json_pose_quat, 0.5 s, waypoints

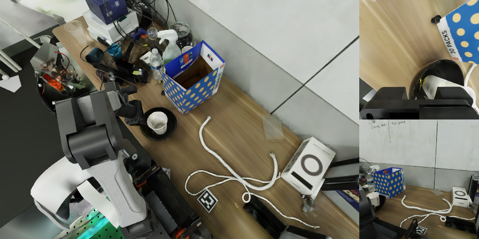R 196 331 74, 45 -3 -89, 74 -54 39, 16. Camera 136 2 784, 26 32 -91, 77 -63 0
{"arm": {"position": [0.196, 0.331, 0.074], "rotation": [0.122, 0.856, 0.462, 0.198], "gripper": 0.016}}

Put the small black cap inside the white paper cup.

{"arm": {"position": [0.190, 0.327, 0.126], "rotation": [0.121, 0.858, 0.459, 0.195], "gripper": 0.015}}
